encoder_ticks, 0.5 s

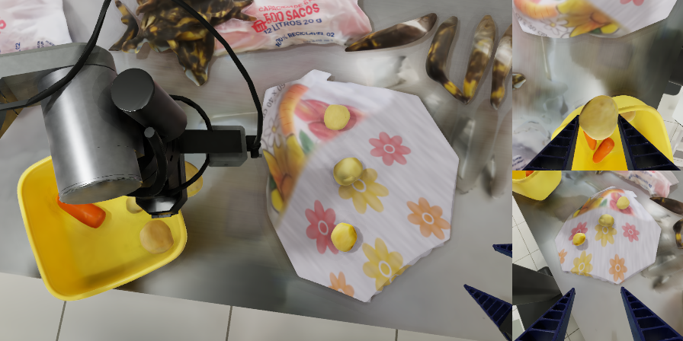R joints 52 -85 -69 -126 -128 65 -135, 285 -293 173, 35 57 -74, 85 -53 0, 61. L joints 61 152 90 -110 113 72 100, 355 101 144, 9 -17 -98, -97 -23 -4, 50. Camera 207 -21 838, 24 3 -97, 13 -99 0
2638,1078,1264,613,586,2790,516,61,2745,3773,3069,797,3336,2867,3182,50

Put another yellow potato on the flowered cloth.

2638,1078,1264,613,586,2790,516,62,2813,4009,3043,973,3210,2671,3071,36
